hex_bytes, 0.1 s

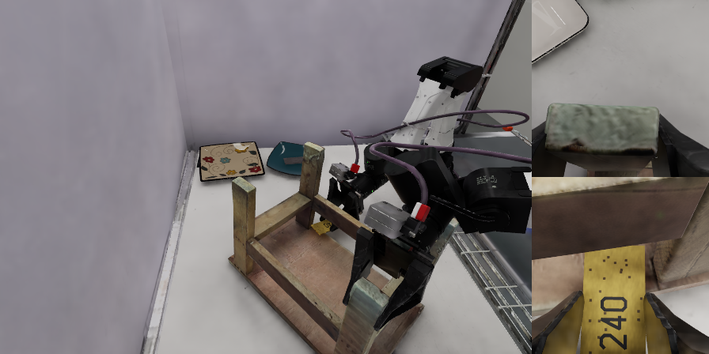R 162 593 573, -81 33 -48, -51 0 86, 37. L 137 415 233, -69 32 -65, -68 2 73, 48. Camera 644, 0 61 79, 100 0 0

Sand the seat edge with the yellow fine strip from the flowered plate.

83181E70D8317F77ECFFF800800800800800800F0D
